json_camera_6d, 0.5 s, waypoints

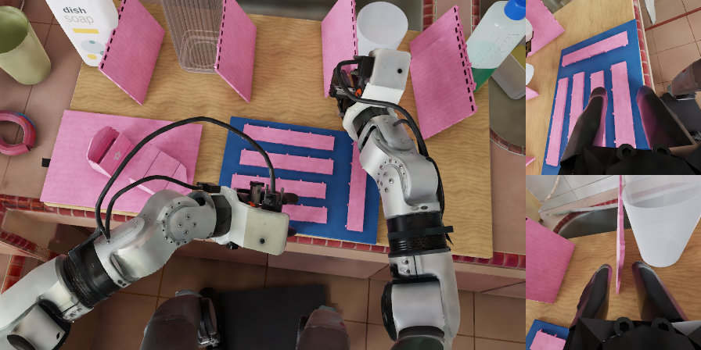R 119 -143 709, -14 -70 70, 95 9 29, 20. L 30 52 671, 75 2 66, -14 98 12, 32. Camera 698, 0 -32 -95
{"right": {"position": [0.119, -0.143, 0.709], "rotation": [0.266, -0.710, -0.652, 0.953, 0.094, 0.287], "gripper": 0.020}, "left": {"position": [0.030, 0.052, 0.671], "rotation": [0.643, 0.183, -0.743, -0.137, 0.983, 0.124], "gripper": 0.032}}

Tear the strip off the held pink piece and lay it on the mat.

{"right": {"position": [0.122, -0.067, 0.622], "rotation": [0.281, -0.687, -0.670, 0.879, -0.096, 0.466], "gripper": 0.021}, "left": {"position": [-0.034, 0.063, 0.657], "rotation": [0.585, 0.066, -0.808, -0.043, 0.998, 0.050], "gripper": 0.035}}
